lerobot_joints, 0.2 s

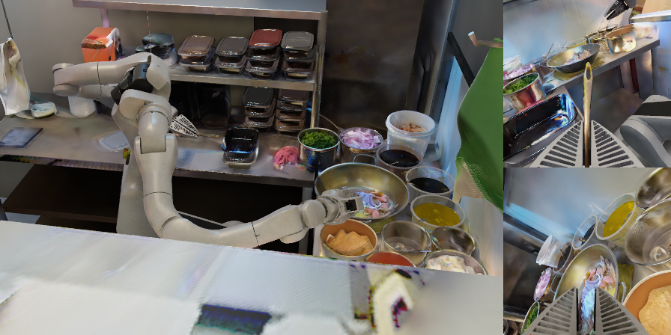R joints -70 -63 11 -97 122 -54 -9, 599 -256 215, 67 62 -41, 11 -62 -78, 21. L joints 160 0 -49 -125 -29 -43 -62, 119 321 154, 78 -49 -39, -61 -74 -28, 6. Camera 105 -1482 1219, 11 82 -56, 99 -13 0
{"right_j1.pos": -69.5, "right_j2.pos": -63.0, "right_j3.pos": 10.8, "right_j4.pos": -97.1, "right_j5.pos": 122.2, "right_j6.pos": -54.3, "right_j7.pos": -9.1, "right_grip.pos": 17, "left_j1.pos": 160.4, "left_j2.pos": -0.1, "left_j3.pos": -49.0, "left_j4.pos": -124.8, "left_j5.pos": -29.0, "left_j6.pos": -42.7, "left_j7.pos": -62.0, "left_grip.pos": 5}

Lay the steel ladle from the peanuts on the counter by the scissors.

{"right_j1.pos": -68.7, "right_j2.pos": -62.0, "right_j3.pos": 10.3, "right_j4.pos": -94.8, "right_j5.pos": 119.1, "right_j6.pos": -52.8, "right_j7.pos": -7.2, "right_grip.pos": 18, "left_j1.pos": 160.4, "left_j2.pos": -0.8, "left_j3.pos": -50.4, "left_j4.pos": -122.9, "left_j5.pos": -27.1, "left_j6.pos": -43.7, "left_j7.pos": -61.8, "left_grip.pos": 0}
